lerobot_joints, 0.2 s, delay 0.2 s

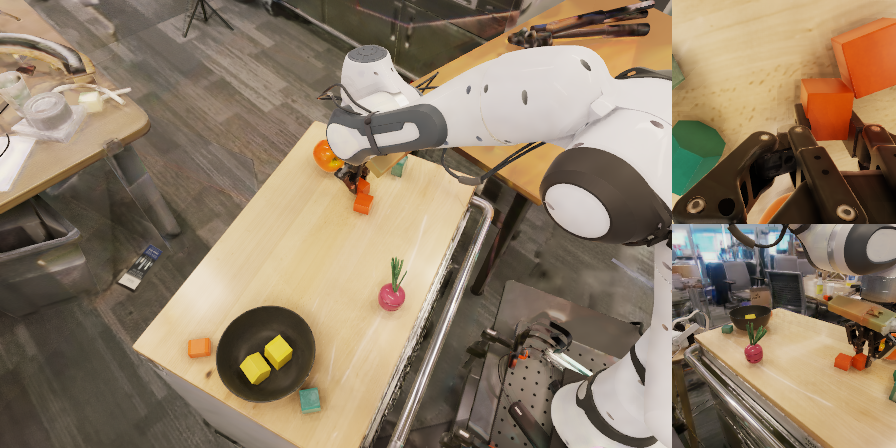R joints -8 28 -15 -102 10 130 -13, 607 -241 20, 0 0 -100, 27 96 0, 28. Camera 345 392 815, 26 -52 -81, -89 -45 0
{"j1.pos": -8.1, "j2.pos": 28.3, "j3.pos": -15.5, "j4.pos": -102.3, "j5.pos": 10.5, "j6.pos": 129.6, "j7.pos": -12.6, "grip.pos": 32}

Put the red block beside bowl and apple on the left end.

{"j1.pos": -6.2, "j2.pos": 23.1, "j3.pos": -17.4, "j4.pos": -100.0, "j5.pos": 8.7, "j6.pos": 122.1, "j7.pos": -10.9, "grip.pos": 0}
